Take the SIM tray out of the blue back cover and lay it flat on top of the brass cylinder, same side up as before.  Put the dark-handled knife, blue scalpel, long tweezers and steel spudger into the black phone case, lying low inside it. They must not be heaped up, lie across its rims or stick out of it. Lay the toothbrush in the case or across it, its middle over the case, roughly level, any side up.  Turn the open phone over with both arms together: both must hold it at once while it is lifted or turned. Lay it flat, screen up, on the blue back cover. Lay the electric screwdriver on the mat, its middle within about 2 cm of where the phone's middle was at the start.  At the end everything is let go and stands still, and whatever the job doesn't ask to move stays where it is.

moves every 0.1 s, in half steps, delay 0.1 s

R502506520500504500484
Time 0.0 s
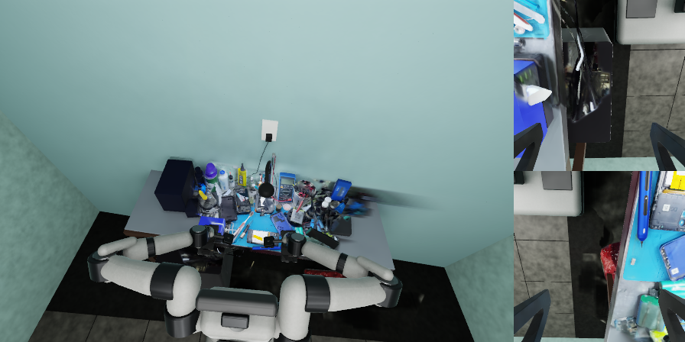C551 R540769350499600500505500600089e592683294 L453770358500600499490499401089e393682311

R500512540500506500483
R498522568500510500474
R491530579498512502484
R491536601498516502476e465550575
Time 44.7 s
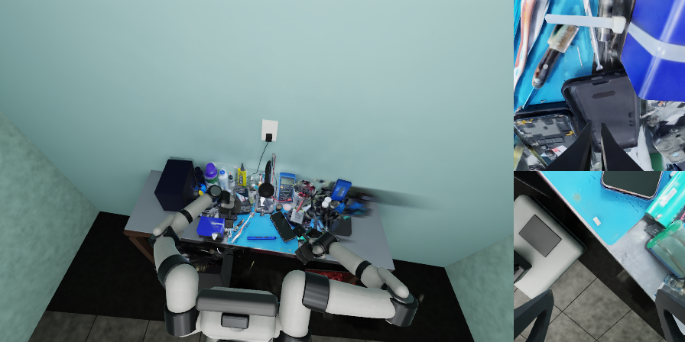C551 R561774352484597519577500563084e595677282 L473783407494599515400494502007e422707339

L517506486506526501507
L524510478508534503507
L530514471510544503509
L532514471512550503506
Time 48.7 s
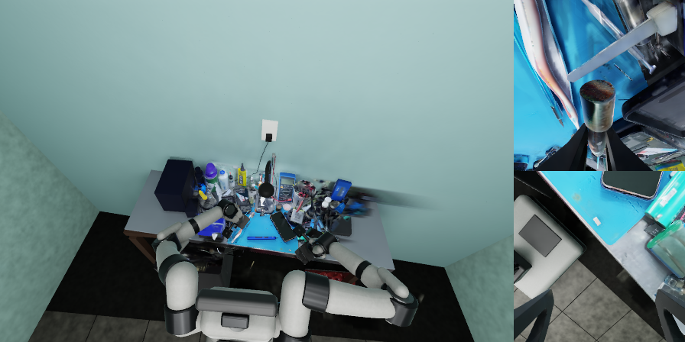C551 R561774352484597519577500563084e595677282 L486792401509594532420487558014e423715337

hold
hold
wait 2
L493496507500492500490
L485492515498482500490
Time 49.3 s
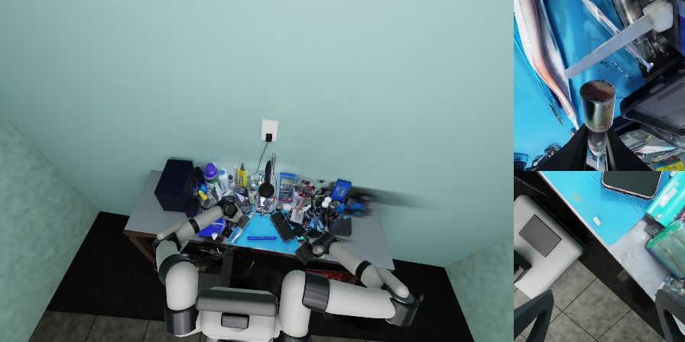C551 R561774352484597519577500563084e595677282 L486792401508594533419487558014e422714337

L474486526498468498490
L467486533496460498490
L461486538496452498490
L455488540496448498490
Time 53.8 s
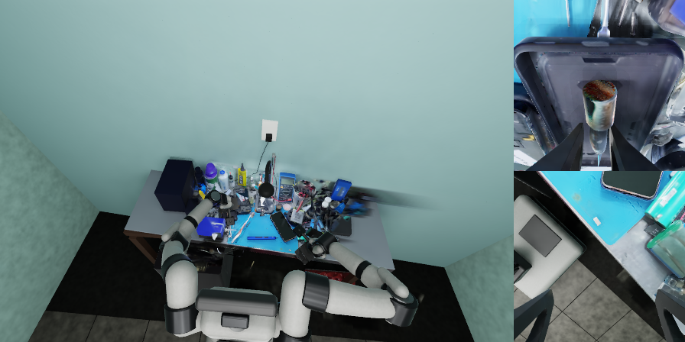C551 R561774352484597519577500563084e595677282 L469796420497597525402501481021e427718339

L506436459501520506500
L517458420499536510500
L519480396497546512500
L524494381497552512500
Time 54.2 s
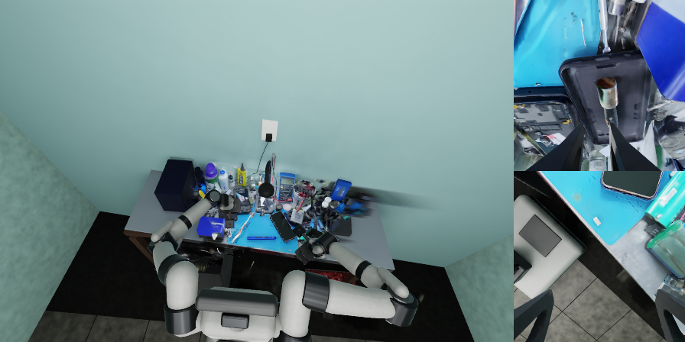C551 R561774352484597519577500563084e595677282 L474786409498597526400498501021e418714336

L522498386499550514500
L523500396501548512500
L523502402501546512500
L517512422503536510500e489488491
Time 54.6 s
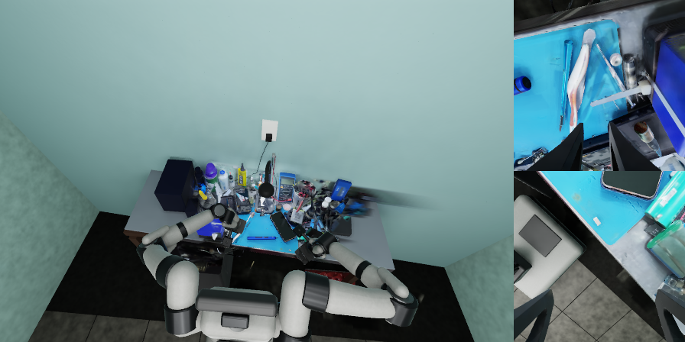C551 R561774352484597519577500563084e595677282 L480786385500597525408490537021e412711331

L514524436503528506500e495496492
L504528474502514504500
L499532494
L500522498
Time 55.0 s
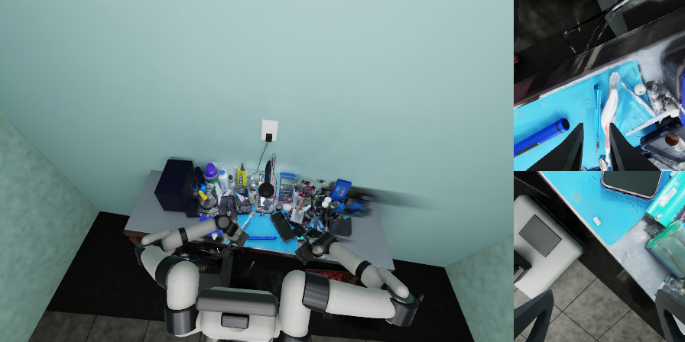C551 R561774352484597519577500563084e595677282 L482790375500596527416485552021e411711330

L502510496
L506500497
L504500500
hold
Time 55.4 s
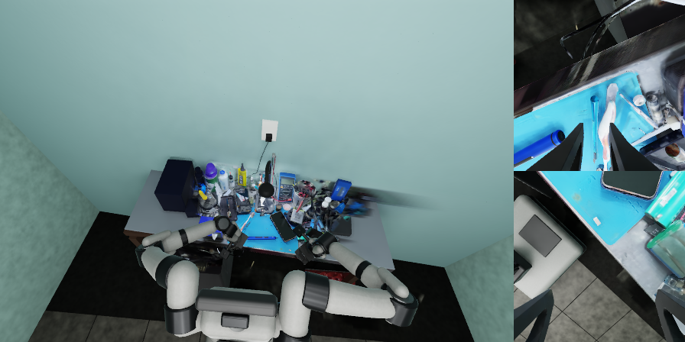C551 R561774352484597519577500563084e595677282 L481793375499596526415485551021e411713330

L504500500
hold
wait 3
L500514502504502498492
L503526506506504495492
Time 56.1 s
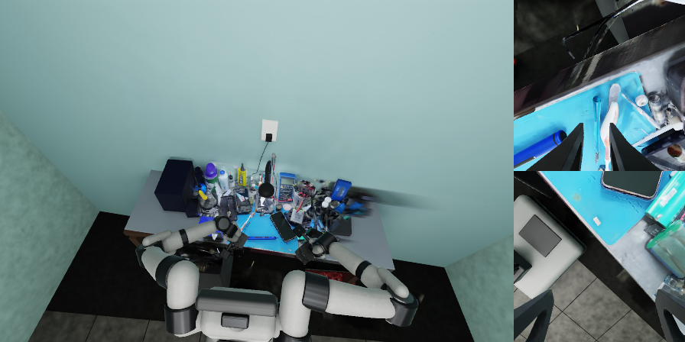C551 R561774352484597519577500563084e595677282 L482793375500596527416485552019e411713329

L502534500
L500534500
L502524502
L504518500
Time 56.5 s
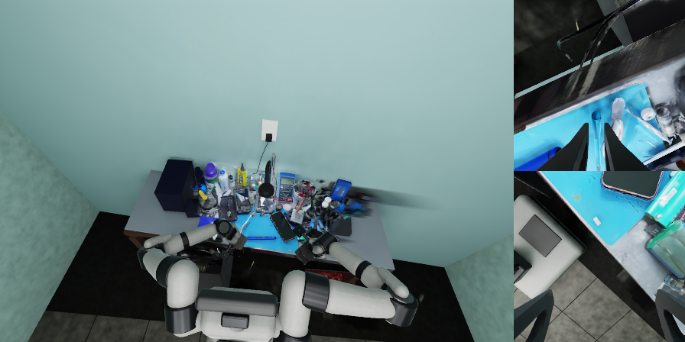C551 R561774352484597519577500563084e595677282 L482799376501596529417485553012e411716329

L502510500
L502506500
L502502500502500498487
L500502500502500498487
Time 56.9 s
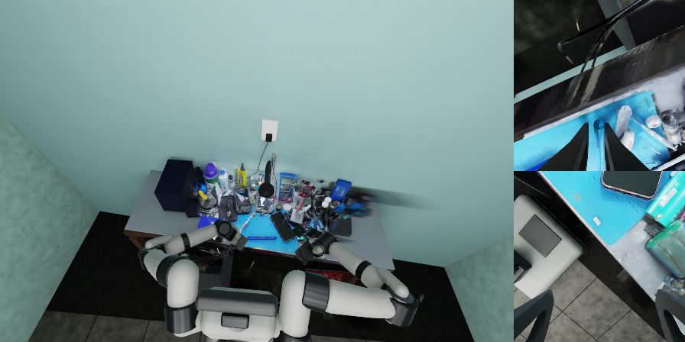C551 R561774352484597519577500563084e595677282 L482801376501596529417485553009e412717328

L500502498500500500494
L500502498500498500494
L500502496500500500494
L498494498
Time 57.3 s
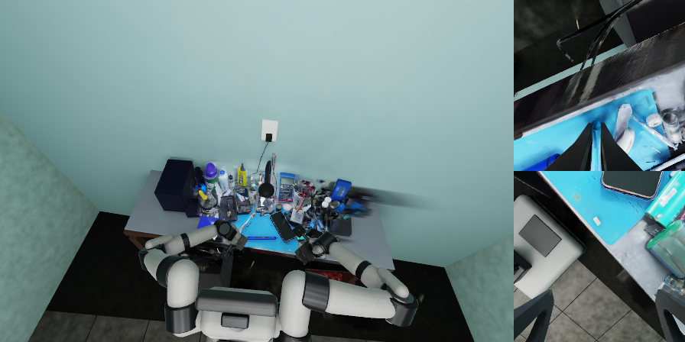C551 R561774352484597519577500563084e595677282 L482801376502596529417485553006e412717328

L500486496
L500470500
L496460504
L493456511
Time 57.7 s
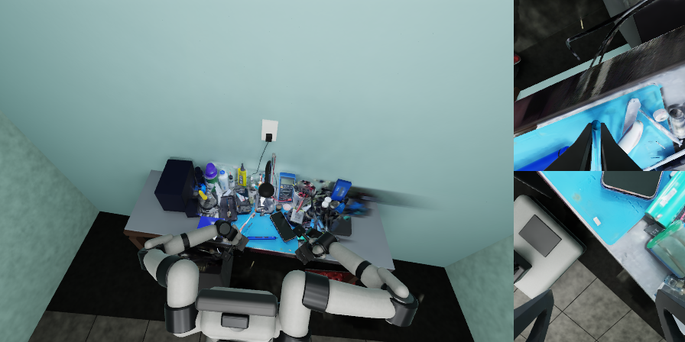C551 R561774352484597519577500563084e595677282 L484798375503596528417487554006e411717328

L493460509
L494476505
L495488507
L494494505
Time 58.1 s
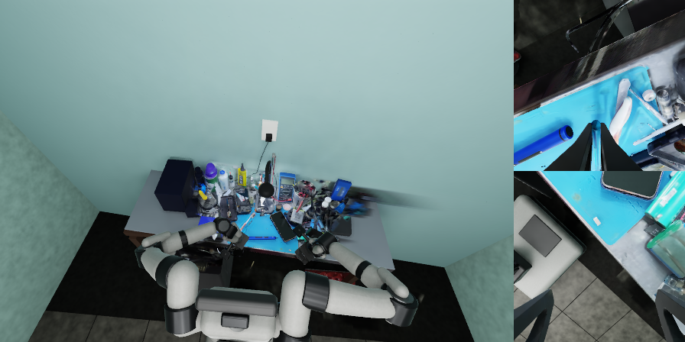C551 R561774352484597519577500563084e595677282 L484793375503596529417487554006e410713329

L494494505
L494494505
L495494507
L496494504
L498496502
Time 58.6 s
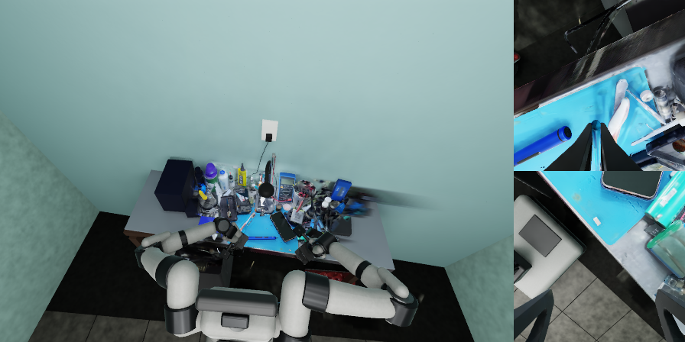C551 R561774352484597519577500563084e595677282 L483793375503596529417486554006e410713329

hold
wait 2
L497494516498490500494
L495490531498480500494
L489482557500466502494
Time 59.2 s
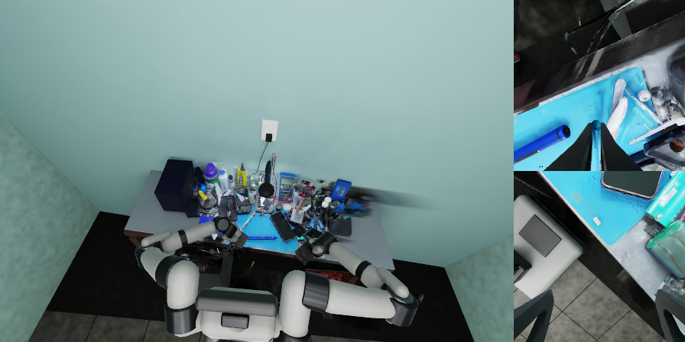C551 R561774352484597519577500563084e595677282 L482792376501596528415486551006e410712329

L494476567498458500494
L497476579498452498494
L493480585498450498494
L493492577496452498494
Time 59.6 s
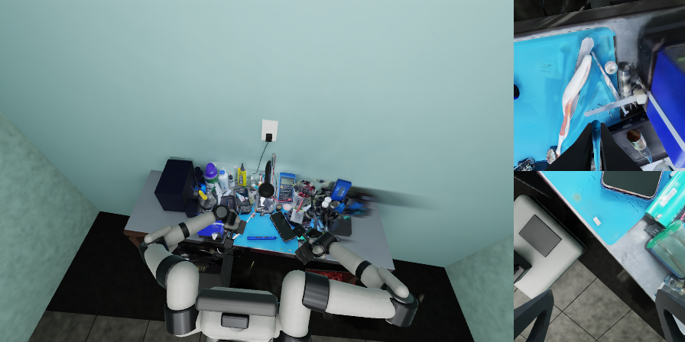C551 R561774352484597519577500563084e595677282 L478788390491597524404485523006e414711333

L496500569496456498494
L499504560496460498494
L501506554496464498494
L504518544498470498494
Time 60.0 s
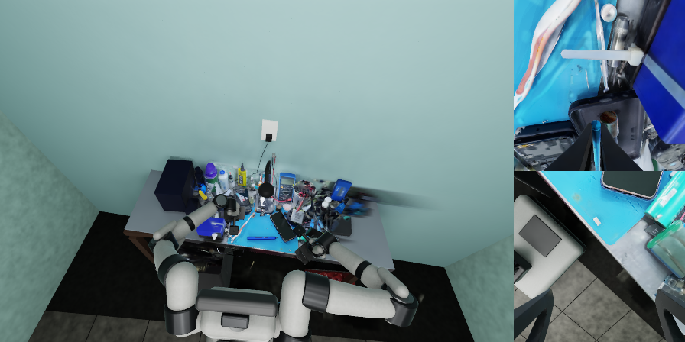C551 R561774352484597519577500563084e595677282 L475788403484597518401485493006e421713337

L505532534500476498494
L508542517500488498494e531510509
L506546503e525510506
L506536499
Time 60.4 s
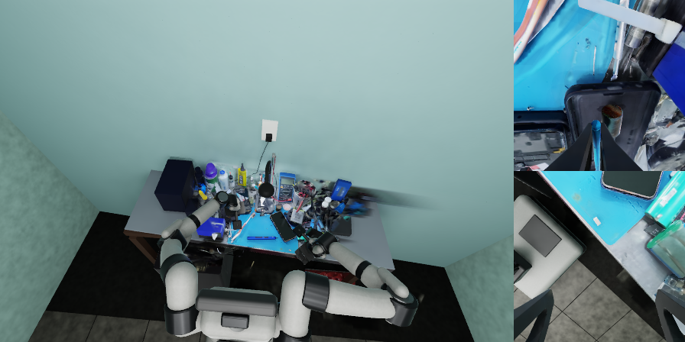C551 R561774352484597519577500563084e595677282 L474793409483597515403486480006e427715339

L510526501
L508516501
L508512499
L506506501
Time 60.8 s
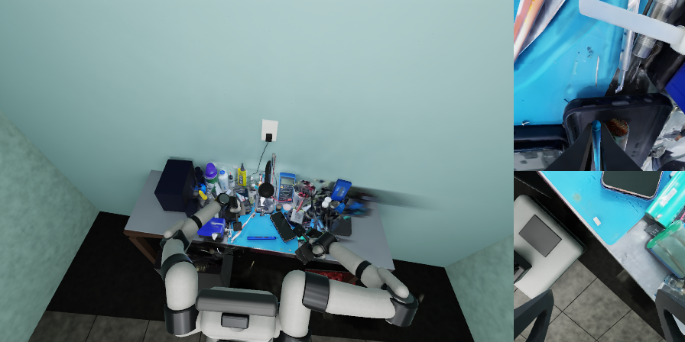C551 R561774352484597519577500563084e595677282 L475796409483597515403486480006e429716340

L506506501
L506506501
L506506499
L504504500
hold
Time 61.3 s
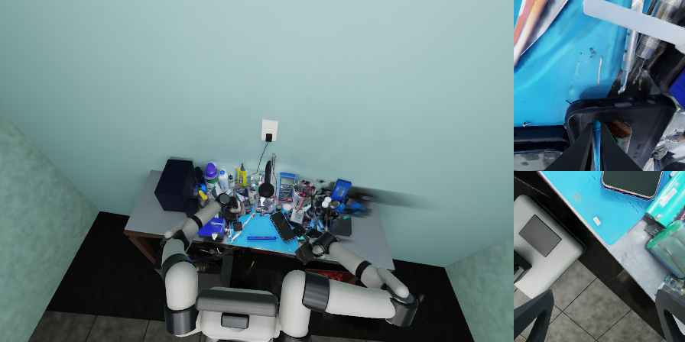C551 R561774352484597519577500563084e595677282 L475797410483597515403487480006e429716340

hold
hold
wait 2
L500502500500500500514
L500502500500500500508
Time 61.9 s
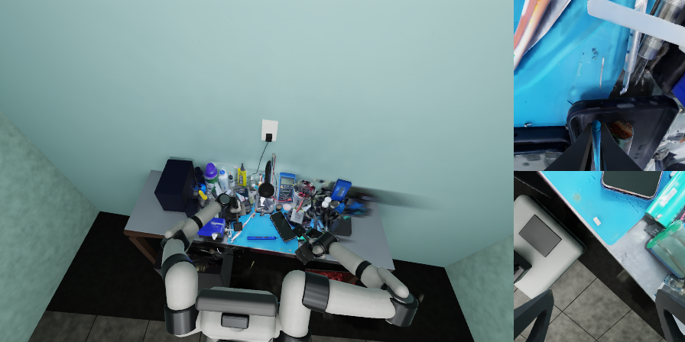C551 R561774352484597519577500563084e595677282 L475797410484597515403487480007e429716340

L500500500500500500505
hold
hold
hold
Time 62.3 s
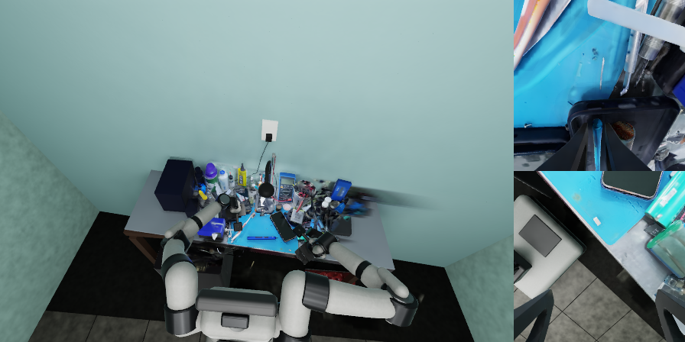C551 R561774352484597519577500563084e595677282 L475797410484597515403487480014e429716340

L500480500
L500462500
L492444477497502510500
L474438460494504523500
L471472446491506529500
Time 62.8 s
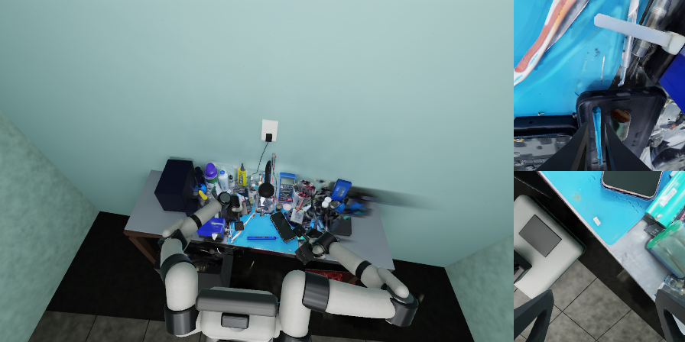C551 R561774352484597519577500563084e595677282 L476789405479597514403481482014e427713340

L469504443491506531500e494464503
L480528460494504519500e504474504
L487528489499500506500
L493510511
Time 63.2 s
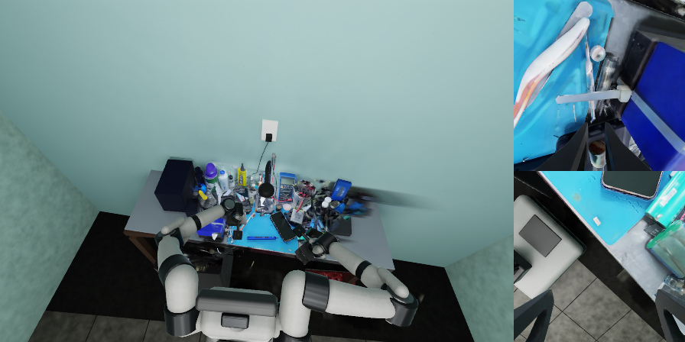C551 R561774352484597519577500563084e595677282 L472792396466593510406467487014e426709340

hold
hold
hold
L500512502
L502524504500500502500
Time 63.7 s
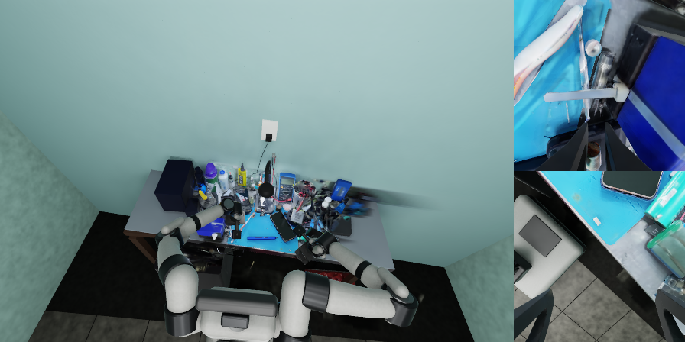C551 R561774352484597519577500563084e595677282 L471793397465593510407467486014e426709340

L502532500
L508532495e521500506
L508524497e519494506
L502514500
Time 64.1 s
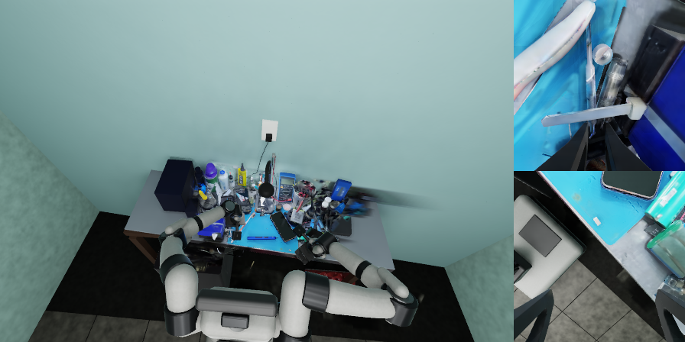C551 R561774352484597519577500563084e595677282 L471799398465593510407466485014e429711340

L506504501
L504504500
L504502500500502500487
L502502502500502500487
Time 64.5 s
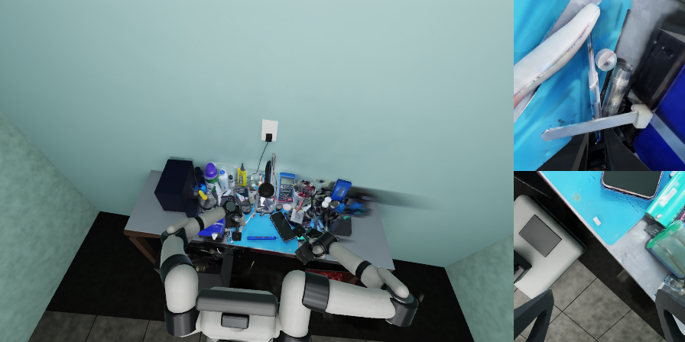C551 R561774352484597519577500563084e595677282 L471800398465593510407466485010e430711341

L502500500500502500494
L502500500500502500494
L502500500500500500494
L506500497500506500494
L508496497500510500494
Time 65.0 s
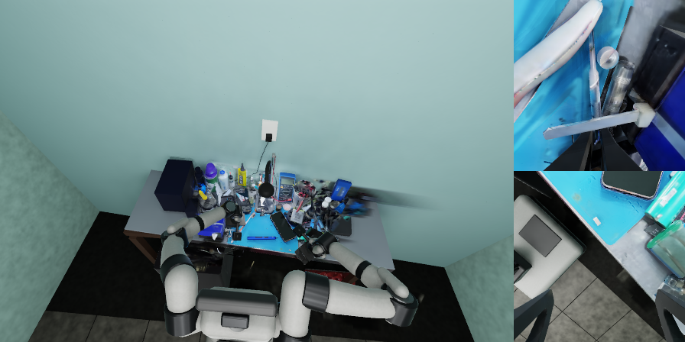C551 R561774352484597519577500563084e595677282 L471800398465593511407466486006e430711341

L514494495502516500494
L513494493502522502494e504482504
L517488492508526501494e496476502
L518482496512528501494
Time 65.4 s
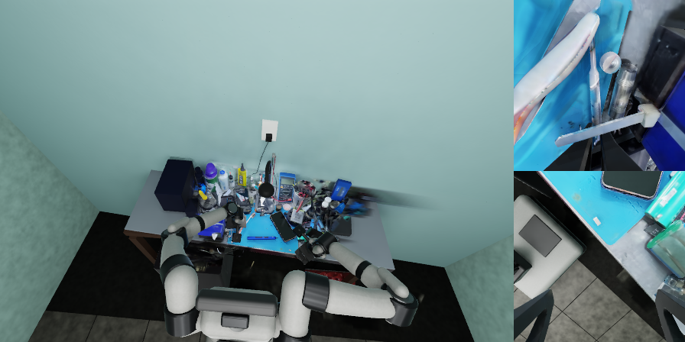C551 R561774352484597519577500563084e595677282 L473800397466593516406466496006e430709341

L516478499520520498494
L502478504524510498494
L487484507522502500494
L488488505518500500494
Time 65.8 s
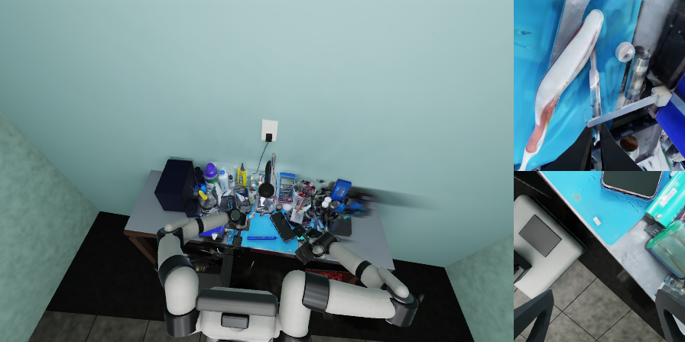C551 R561774352484597519577500563084e595677282 L478796397470589534406467504006e427706340

L494492503510498499494
L494496501
L494498503
L494498501
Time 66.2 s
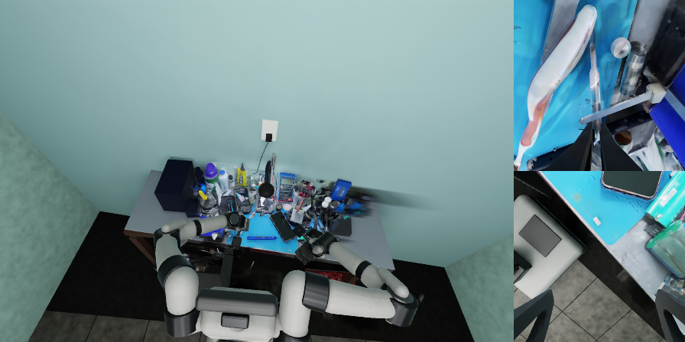C551 R561774352484597519577500563084e595677282 L478795397471588538405467502006e425706339

L494498501
L496498500
hold
hold
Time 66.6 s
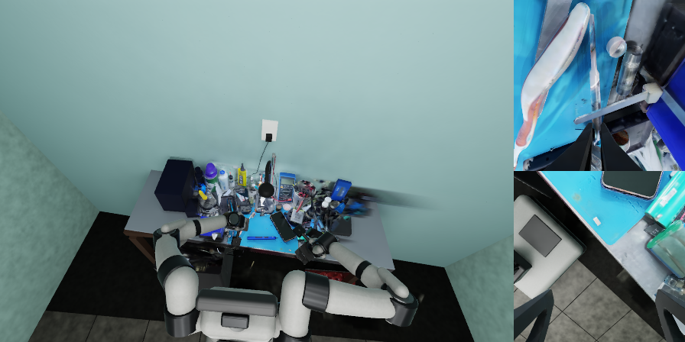C551 R561774352484597519577500563084e595677282 L477795397470588538406467501006e425705339

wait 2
L499496514
L502494526
L504490544500498496494
L515484555499498492494
L516480567499496488494
L512480571499494484494
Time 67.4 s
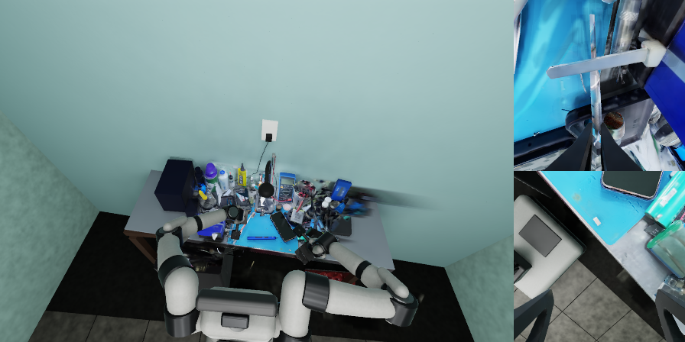C551 R561774352484597519577500563084e595677282 L476793407471588537405470498006e427705340

L504482564498490478494
L499486554498488474494
L494490545498488474494
L493494539496488476494
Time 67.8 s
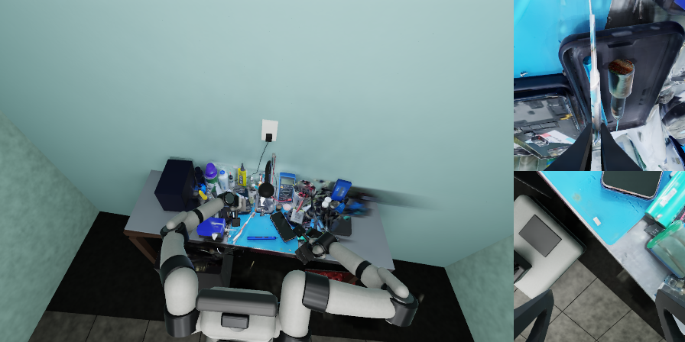C551 R561774352484597519577500563084e595677282 L475788421482592536402485490006e431705343

L499506530496490478494
L504518522496492482494
L508532505497498490494
L510536497
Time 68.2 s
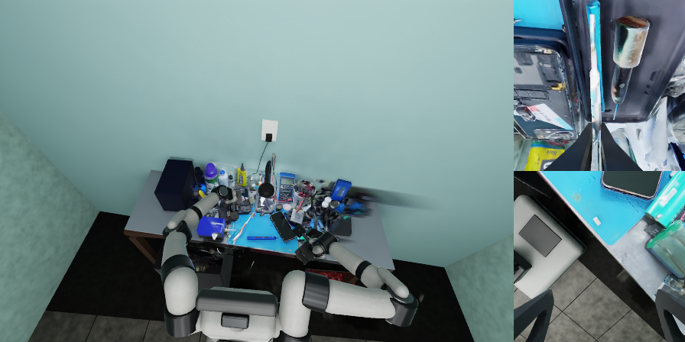C551 R561774352484597519577500563084e595677282 L473789428492594534402498482006e434706344

L509532493
L508524495
L506514495
L508508495
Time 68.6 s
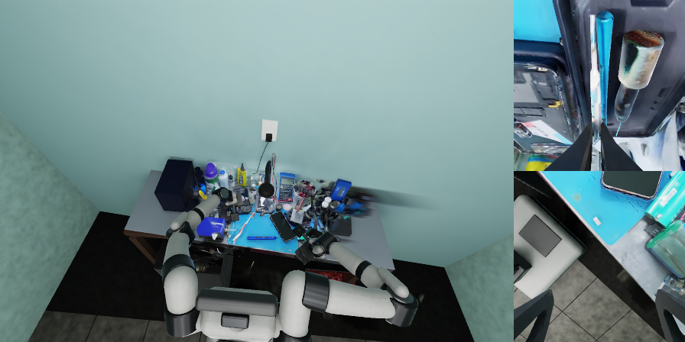C551 R561774352484597519577500563084e595677282 L473793428492594534402498482006e435708344

L508506497
L508506497
L506506495
L506506495
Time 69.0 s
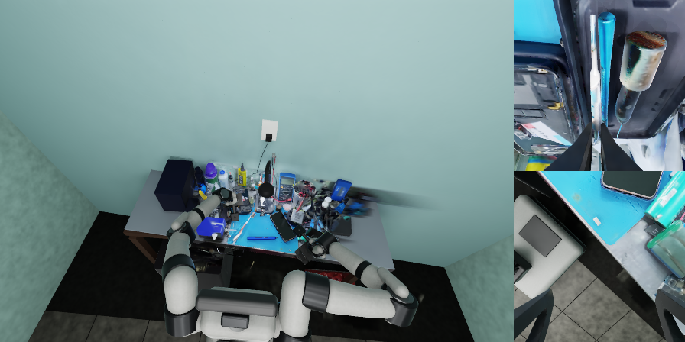C551 R561774352484597519577500563084e595677282 L473793428492594534402498482006e436708344

L506504495
hold
hold
hold
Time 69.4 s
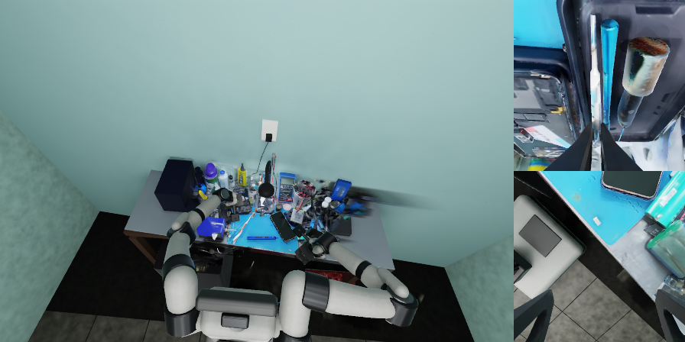C551 R561774352484597519577500563084e595677282 L474794427493594534402499483006e436708344

L502500500500500498514
L500500500500500498508
L500500500500500500505
hold
hold
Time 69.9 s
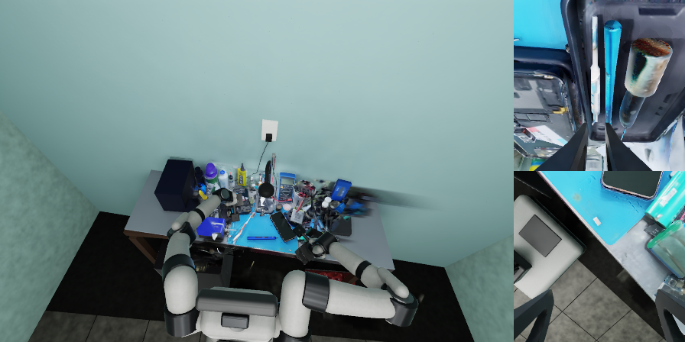C551 R561774352484597519577500563084e595677282 L474794427494594534401499483014e436708344

hold
L498480498
L500460498500502500500
L516452473500520500500
L516458450498536502500
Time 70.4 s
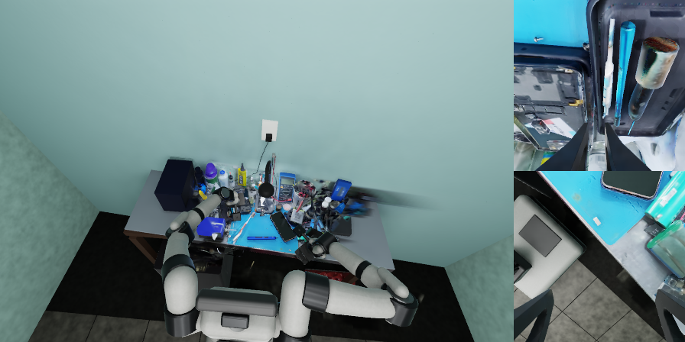C551 R561774352484597519577500563084e595677282 L478788425497594534401501489013e433706343

L525478423496550502500
L533490415496556500500
L533494415496558502506
L531492423498554502506
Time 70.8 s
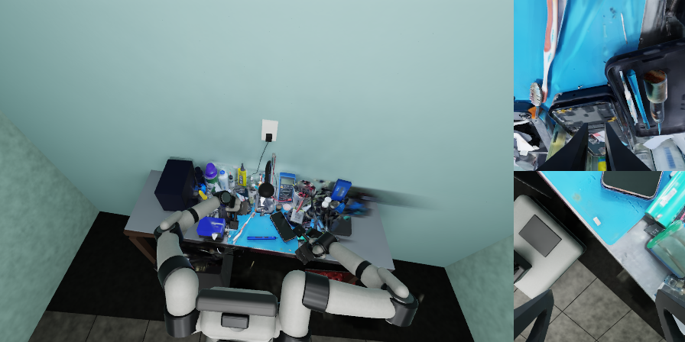C551 R561774352484597519577500563084e595677282 L485786410508595530403501523014e426702341

L526500435498546502500
L523512444498538502500
L507528469500522502500
L501536486500508502500
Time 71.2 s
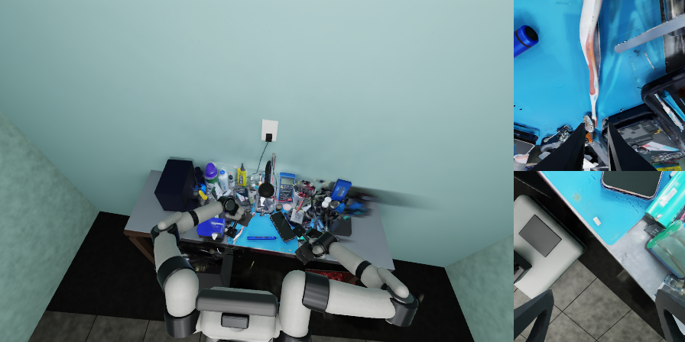C551 R561774352484597519577500563084e595677282 L491787398515595526414500551018e424701340

L500526496
L497516494
L504502500
hold
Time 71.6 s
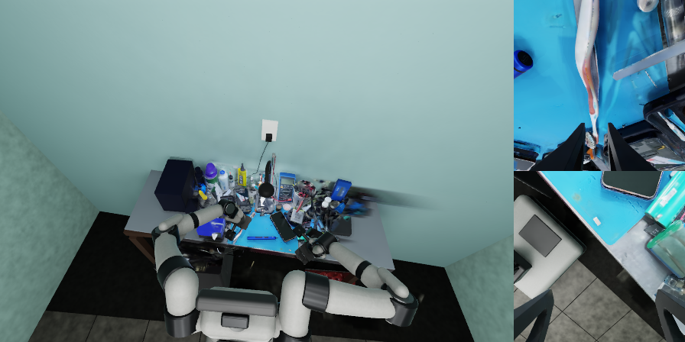C551 R561774352484597519577500563084e595677282 L489791396514596525415499552018e425703340

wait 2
L506516503502502498500
L511530509504504496500
L510538505
L508540497
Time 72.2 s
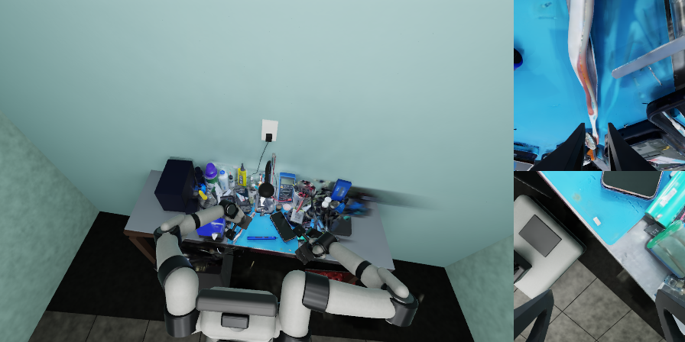C551 R561774352484597519577500563084e595677282 L490794398516595527416499554018e426704340

L506530497
L504522498
L502512498502500500481
L502506498502500500481
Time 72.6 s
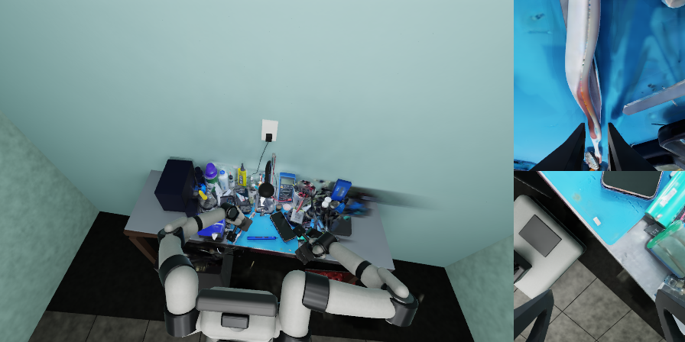C551 R561774352484597519577500563084e595677282 L491799398516595526416499554014e428708340

L500504498500500500492
L498504498500500500492
L500504498500500500492
L500494498
L498486498
L500470498
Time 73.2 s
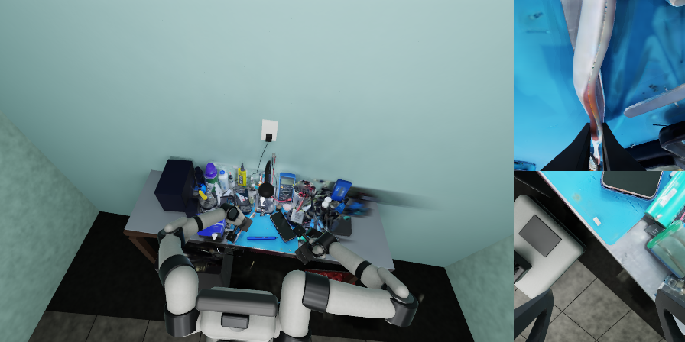C551 R561774352484597519577500563084e595677282 L492799398517595527416500554009e428707340

L498458500
L493456507
L490462505
L492478503
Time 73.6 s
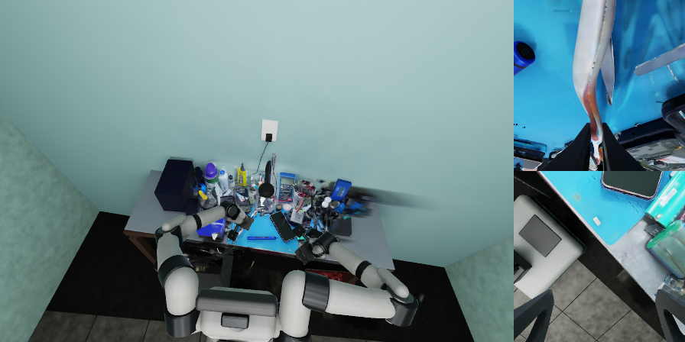C551 R561774352484597519577500563084e595677282 L493792398518595527416500555009e426704340

L492488503
L492494501
L494496501
L496494502
